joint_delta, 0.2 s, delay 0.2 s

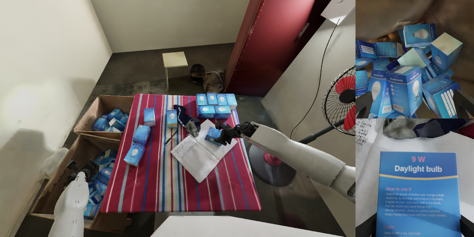R joints -30 -52 64 88 -28 -25 30, 535 -187 52, 24 52 -82, 91 -42 0, 67. L joints -20 21 22 -80 62 31 -25, 355 617 -66, 42 30 -86, 79 -59 17, 89. Torso joints -161. Base. Head 0 57. Camera 160 62 830, 55 0 -84, 0 -100 0

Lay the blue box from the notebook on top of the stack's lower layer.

R499494495517499482501495 L484500503457500497507501 B500500500 E500501
